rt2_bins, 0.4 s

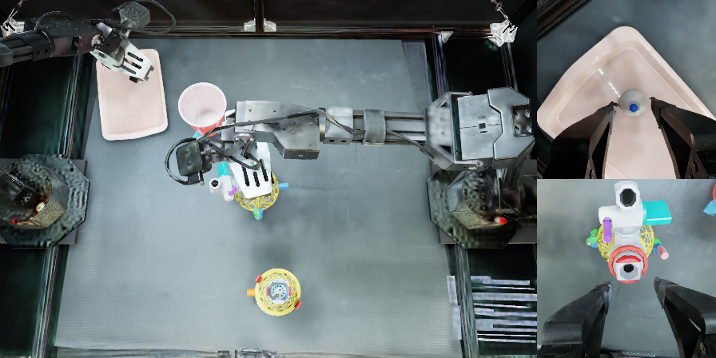R 23 6 179, 0 0 -100, 97 23 0, 40. L 304 286 30, 23 -13 -96, -50 -87 0, 29. Camera -207 -15 934, 27 -1 -96, 0 -100 1

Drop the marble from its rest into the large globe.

0 128 128 128 128 128 128 85 128 128 128 128 128 128 129
